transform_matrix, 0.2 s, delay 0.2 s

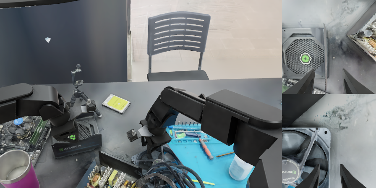R 485 -85 35, -12 25 -96, 88 47 1, 32. L 477 149 121, 8 -25 -96, -96 -28 -1, 45. Camera 12 -26 761, 71 -4 -70, -2 -100 4
right matrix: -0.453 0.883 -0.123 0.485 0.846 0.469 0.252 -0.085 0.280 0.010 -0.960 0.035; gripper: 0.032
left matrix: 0.272 -0.959 0.081 0.477 -0.925 -0.284 -0.253 0.149 0.266 -0.006 -0.964 0.121; gripper: 0.045

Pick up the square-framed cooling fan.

right matrix: -0.442 0.889 -0.122 0.486 0.853 0.459 0.250 -0.086 0.278 0.007 -0.961 0.025; gripper: 0.000
left gripper: 0.044
